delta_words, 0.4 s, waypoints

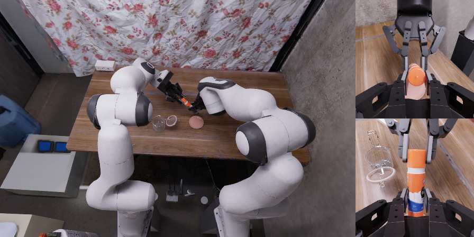R 98 964 681, -59 75 30, 39 -6 92, 25. L 40 931 706, 78 49 -38, -44 1 -90, 25. Camera 1141, 1 85 53, 100 -2 0

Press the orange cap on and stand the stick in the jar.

R left 24 up 21 away 9 tipnear 1 cw 2 tipleft 2 close 25 L right 18 down 24 near 11 tipleft 1 close 25
